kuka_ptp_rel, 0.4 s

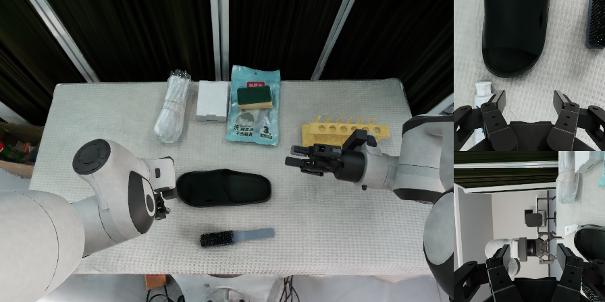R joints -1 26 -18 -134 83 79 -114, 466 -145 189, 14 99 0, -1 0 -100, 60. L joints -33 0 21 -160 -34 162 53, 378 179 74, 5 -18 -98, -98 -21 -1, 62. Camera 186 6 855, 40 1 -92, 5 -100 0

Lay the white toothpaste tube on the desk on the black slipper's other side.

L: PTP_REL {A1 9.10, A2 7.78, A3 4.10, A4 10.00, A5 -7.83, A6 -8.12, A7 17.95}
L: GRIP(62.2)
